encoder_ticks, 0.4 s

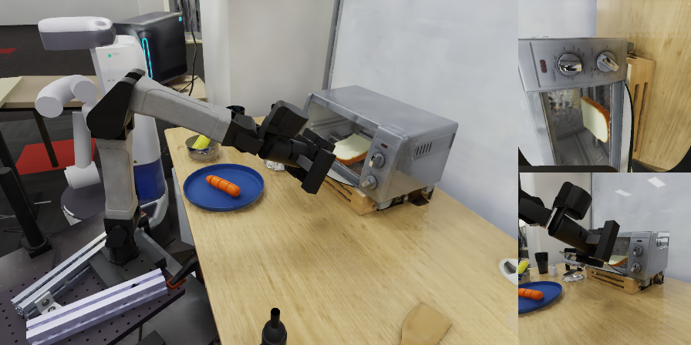R joints -42 97 73 -6 -23 79, 430 -245 176, 85 -25 -45, -43 15 -89, 61. Camera -186 -650 562, 61 60 -52, 70 -71 0
1570,3155,2884,1984,1790,2947,61

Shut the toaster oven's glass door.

1615,3291,3199,1864,1847,2984,60
